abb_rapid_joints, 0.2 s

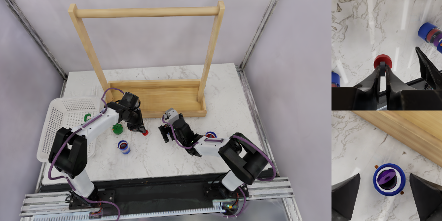R joints 39 92 33 27 10 3, 314 -69 52, 74 43 -52, 51 -86 3, 82. L joints -30 105 74 -40 13 -36, 305 67 78, 18 -35 -92, 5 -93 37, 7. Camera -105 -36 965, 50 -2 -87, -6 -100 -1
T_ROB_R: MoveAbsJ [39.5,91.7,32.6,27.1,9.6,2.5], vmax, fine, tool0;
T_ROB_R: g_MoveTo 82.4;
T_ROB_L: MoveAbsJ [-29.6,104.8,74.5,-39.7,12.7,-36.3], vmax, fine, tool0;
T_ROB_L: g_MoveTo 7.1;

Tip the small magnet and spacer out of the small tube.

T_ROB_R: MoveAbsJ [46.9,97.9,29.4,41.3,34.1,15.0], vmax, fine, tool0;
T_ROB_R: g_MoveTo 78.0;
T_ROB_L: g_MoveTo 0.0;
